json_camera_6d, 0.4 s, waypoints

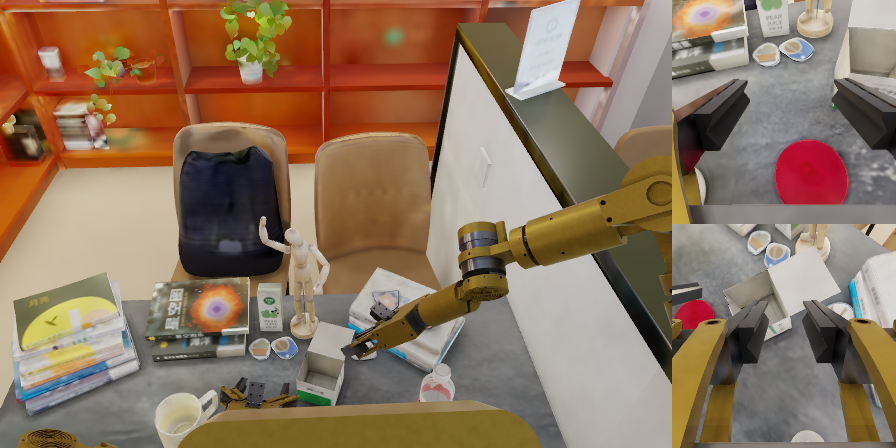R 39 242 1036, -47 40 78, 66 -43 62, 31. L -143 326 1038, 1 -4 100, 99 12 0, 73. Camera 1014, 1 -76 -65
{"right": {"position": [0.039, 0.242, 1.036], "rotation": [-0.583, -0.810, 0.063, 0.660, -0.426, 0.619], "gripper": 0.031}, "left": {"position": [-0.143, 0.326, 1.038], "rotation": [0.120, -0.992, -0.042, 0.993, 0.120, -0.004], "gripper": 0.073}}

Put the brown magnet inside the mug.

{"right": {"position": [0.039, 0.242, 1.036], "rotation": [-0.583, -0.810, 0.063, 0.659, -0.427, 0.619], "gripper": 0.032}, "left": {"position": [-0.171, 0.289, 1.148], "rotation": [-0.076, -0.926, 0.371, 0.994, -0.038, 0.107], "gripper": 0.074}}
